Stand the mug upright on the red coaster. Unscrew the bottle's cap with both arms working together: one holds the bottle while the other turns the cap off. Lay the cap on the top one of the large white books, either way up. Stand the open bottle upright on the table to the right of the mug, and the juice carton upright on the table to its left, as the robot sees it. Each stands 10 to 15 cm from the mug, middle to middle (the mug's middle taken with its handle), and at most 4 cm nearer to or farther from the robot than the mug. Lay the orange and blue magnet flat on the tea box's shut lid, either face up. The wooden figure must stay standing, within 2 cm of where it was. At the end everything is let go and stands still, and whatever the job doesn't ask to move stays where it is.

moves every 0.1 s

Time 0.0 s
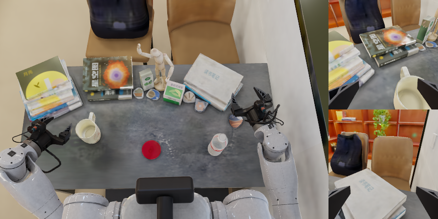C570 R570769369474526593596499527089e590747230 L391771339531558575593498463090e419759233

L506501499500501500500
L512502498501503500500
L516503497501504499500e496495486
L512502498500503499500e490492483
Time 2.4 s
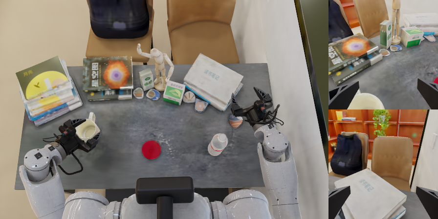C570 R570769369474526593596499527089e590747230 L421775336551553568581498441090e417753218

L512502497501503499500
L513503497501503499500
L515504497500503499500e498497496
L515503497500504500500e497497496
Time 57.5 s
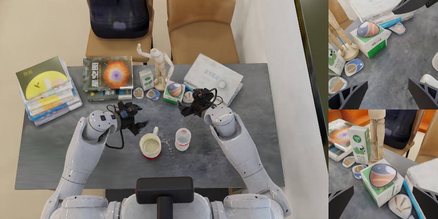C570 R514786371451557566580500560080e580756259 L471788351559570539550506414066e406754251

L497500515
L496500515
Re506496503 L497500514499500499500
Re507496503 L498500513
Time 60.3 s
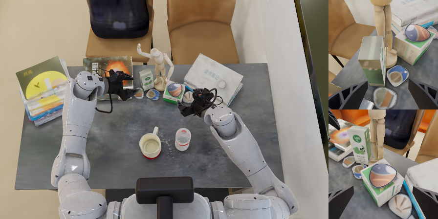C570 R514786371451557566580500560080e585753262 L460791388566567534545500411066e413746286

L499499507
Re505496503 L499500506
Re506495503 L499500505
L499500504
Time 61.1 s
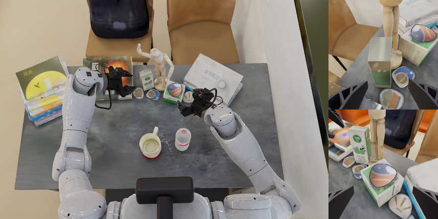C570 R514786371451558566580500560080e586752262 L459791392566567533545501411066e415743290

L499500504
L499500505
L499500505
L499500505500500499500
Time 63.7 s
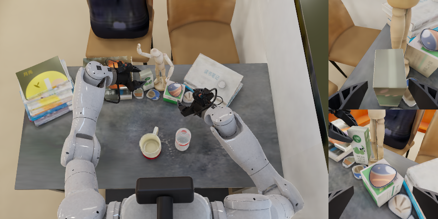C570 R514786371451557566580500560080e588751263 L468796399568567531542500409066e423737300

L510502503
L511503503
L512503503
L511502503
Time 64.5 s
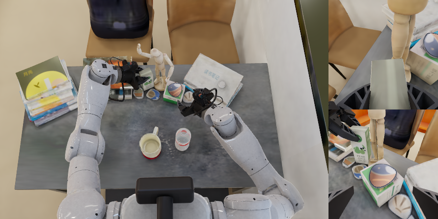C570 R514786371451557566580500560080e588751263 L472797401568567531542499409035e427735303

L502500500501501500466
L502500499501501500466
L500492499
L498483499
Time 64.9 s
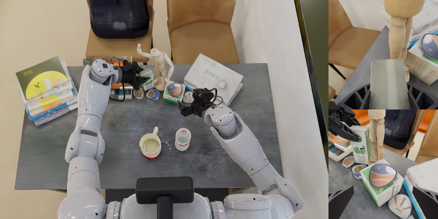C570 R514786371451557566580500560080e588751263 L473795401568567530542499409035e426736303

L496478500
L496479500
L498487500
L499494501
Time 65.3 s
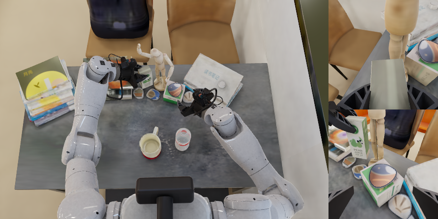C570 R514786371451557566580500560080e588751263 L472790401567567531541500409035e424737301

L500497501
L500497501
L500497501
L501496501
L500497501
L500498501
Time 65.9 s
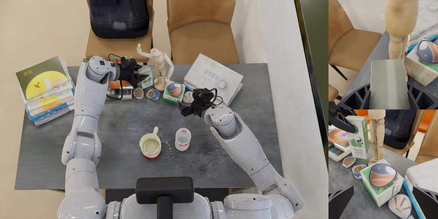C570 R514786371451557566580500560080e588751263 L472790401568567531541500409035e423737301

hold
hold
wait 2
L500500494
L501500488
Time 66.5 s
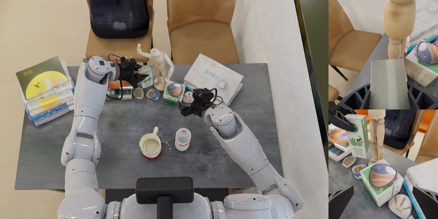C570 R514786371451557566580500560080e588751263 L472788400568567531542500409035e423738300

L500502484
L500503486
L499503487
L500502486
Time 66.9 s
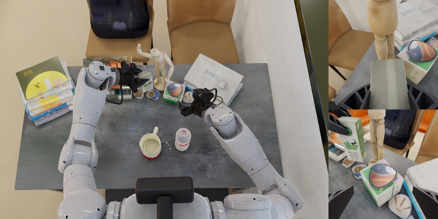C570 R514786371451557566580500560080e588751263 L472789394568567531541500409035e420742295

L499503484499499500490
L499503484
L499503484
L499503484
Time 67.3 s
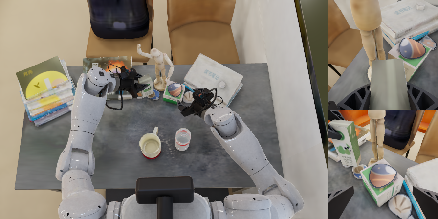C570 R514786371451557566580500560080e588751263 L472789388568567531542500409035e417745289

L499503484
L499503490
L498502490500498500490
L497501488
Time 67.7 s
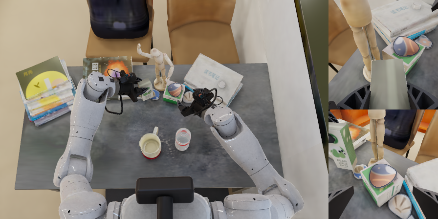C570 R514786371451557566580500560080e588751263 L472789384567566532543500410035e415748284

L496503484
L496504485500498501490
L496503485
L496503484499499500490
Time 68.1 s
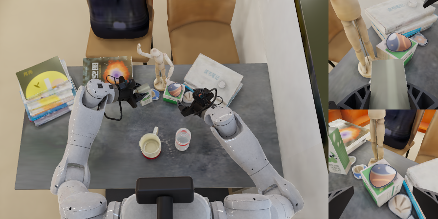C570 R514786371451557566580500560080e588751263 L471789378567567534545500411035e412750278

L495503485499498500490
L496503487
L497503486500498500490
L495503486
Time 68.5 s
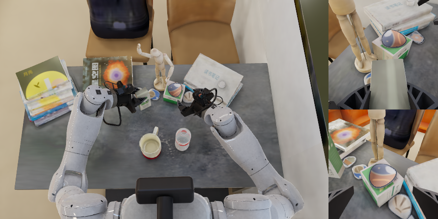C570 R514786371451557566580500560080e588751263 L469789373566567535547500412035e410752272

L494503485499498500490
L493503485
L494503485500498500490
L494503485500497500490e499506481
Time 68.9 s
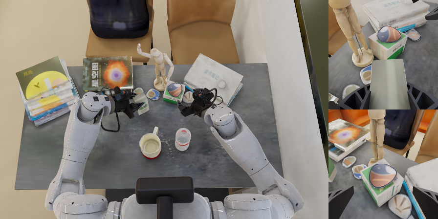C570 R514786371451557566580500560080e588751263 L467789367565566537550500413035e408753266

L494503485
L496503487499498501490
L496503487499498501490
L494503486500498500490
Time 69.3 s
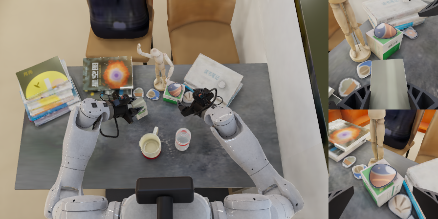C570 R514786371451557566580500560080e588751263 L465790362564567539552500415035e408754260

L493504485500497500490
L494504485
L495503484499498501490
L494503485500497501490
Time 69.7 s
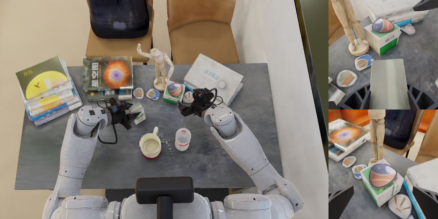C570 R514786371451557566580500560080e588751263 L463790357562567541555500417035e407755253

L495503485
L495503486499498500490
L495502487
L495502486500498500490
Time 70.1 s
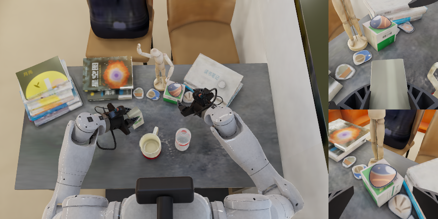C570 R514786371451557566580500560080e588751263 L461790352561567543557500418035e406755246

L494503485500498500490
L495503484499498500490
L494503485499497500490
L494503485
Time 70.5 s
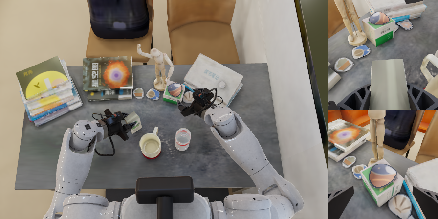C570 R514786371451557566580500560080e588751263 L459791346560567545560500420035e406754239

L495503484500498500490
L496502487
L496502487499498500490
L496502486499497500490
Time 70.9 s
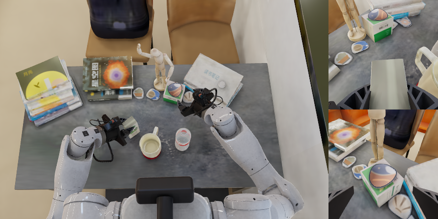C570 R514786371451557566580500560080e588751263 L457791341558567546562500422035e406753232

L496502484
L496503484500498500490
L495503485500497500490e507498479
L495503484
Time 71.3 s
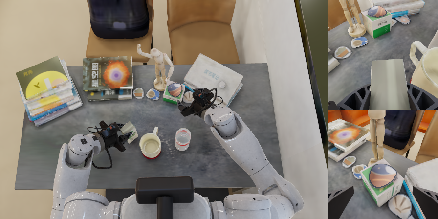C570 R514786371451557566580500560080e588751263 L455791336557567548564500423035e408752226

L495503484499498500490
L496503487
L496502487500498500490
L495502488500497500490
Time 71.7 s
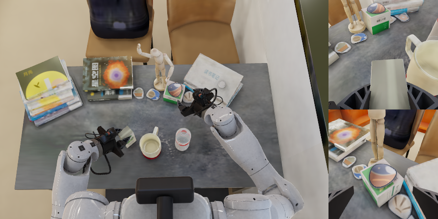C570 R514786371451557566580500560080e588751263 L453792331555567550566500425035e409749219

L496503487
L497503488499498500490
L497502489
L498502490500498499490
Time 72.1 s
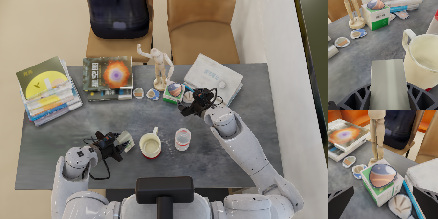C570 R514786371451557566580500560080e588751263 L451792327554567551568500427035e411747214

L498502492
L498502492
L498501493
L499501493500499500490
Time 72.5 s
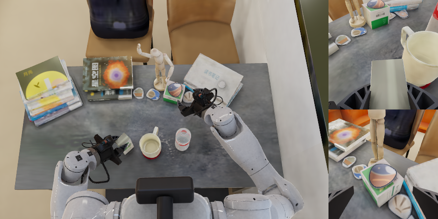C570 R514786371451557566580500560080e588751263 L450793324554567551569500428035e412746211

L499501494
L499501495
L500503496
L501505497
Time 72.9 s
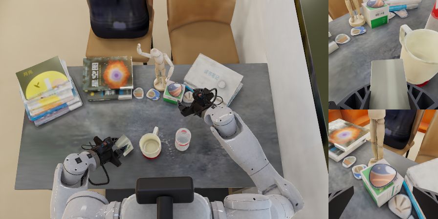C570 R514786371451557566580500560080e588751263 L450793323554566552569500428035e412745209

L500506498499499500490
L500507498
L500507497
L500507497
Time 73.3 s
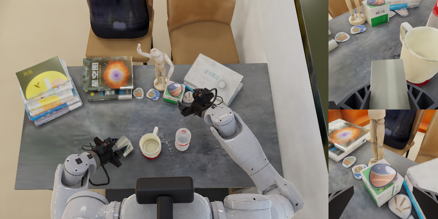C570 R514786371451557566580500560080e588751263 L450795322554567552570500428035e413745209

L500507497
L500507498
L500506498
L501504498
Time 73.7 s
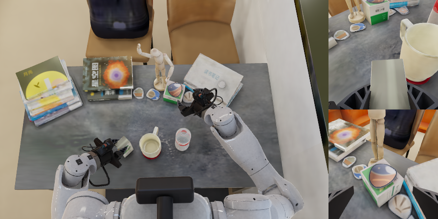C570 R514786371451557566580500560080e588751263 L450796322554567552570500428035e413745208

L501503498
L501502498
L500502499
L500502499
L501502499
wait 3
L500500499500499500530
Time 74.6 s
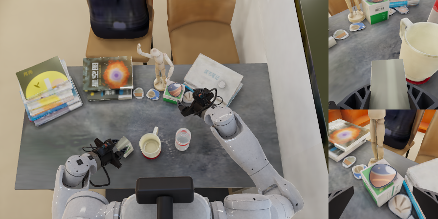C570 R514786371451557566580500560080e588751263 L450797322553567552570500429037e413745208

L500500499500499500530
L500501500500500500525
L499500500500500500507
hold
